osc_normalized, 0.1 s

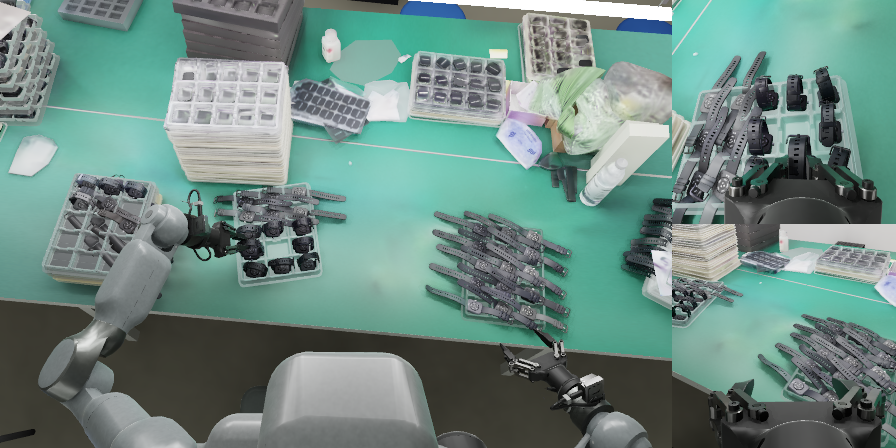R 293 -452 223, 75 31 -59, 38 -93 0, 89. L 569 202 111, 22 -55 -81, -97 -14 -17, 20. Camera 9 -21 1414, 43 -1 -90, 0 -100 1

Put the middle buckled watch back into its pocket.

[0.000, 0.000, 0.000, 0.000, 0.000, 0.000, -1.00, 0.006, -0.036, 0.002, -0.004, -0.002, -0.005, 1.00]
